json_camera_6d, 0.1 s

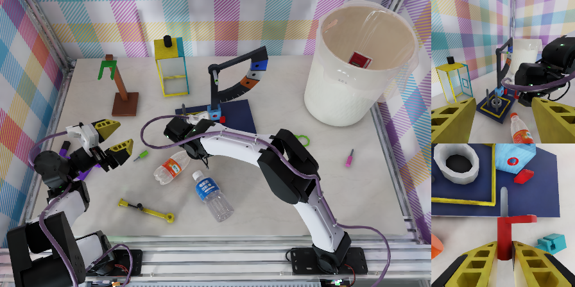R -4 0 1028, 24 -8 97, 91 -32 -25, 15. L -239 -25 836, 79 -57 24, 61 67 -41, 63. Camera 948, -1 -50 -87
{"right": {"position": [-0.004, 0.000, 1.028], "rotation": [-0.333, -0.943, 0.008, 0.912, -0.324, -0.251], "gripper": 0.015}, "left": {"position": [-0.239, -0.025, 0.836], "rotation": [-0.071, -0.471, -0.879, 0.613, 0.674, -0.411], "gripper": 0.063}}

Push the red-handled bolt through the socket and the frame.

{"right": {"position": [0.006, 0.000, 1.027], "rotation": [-0.349, -0.937, 0.027, 0.893, -0.341, -0.294], "gripper": 0.000}, "left": {"position": [-0.239, -0.025, 0.836], "rotation": [-0.069, -0.471, -0.880, 0.613, 0.676, -0.410], "gripper": 0.063}}
